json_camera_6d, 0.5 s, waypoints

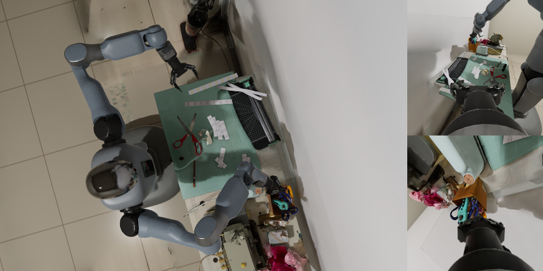R 393 273 1797, 70 37 61, 31 -93 20, 4. L -65 -243 1801, 49 67 55, -81 59 0, 100. Camera 1987, -2 -2 -100
{"right": {"position": [0.393, 0.273, 1.797], "rotation": [-0.644, -0.049, 0.764, 0.314, -0.927, 0.205], "gripper": 0.004}, "left": {"position": [-0.065, -0.243, 1.801], "rotation": [0.326, 0.444, -0.835, -0.807, 0.591, -0.001], "gripper": 0.100}}

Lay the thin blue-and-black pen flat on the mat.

{"right": {"position": [0.397, 0.264, 1.750], "rotation": [-0.643, -0.050, 0.764, 0.315, -0.927, 0.205], "gripper": 0.000}, "left": {"position": [-0.065, -0.243, 1.801], "rotation": [0.326, 0.444, -0.834, -0.807, 0.590, -0.001], "gripper": 0.101}}
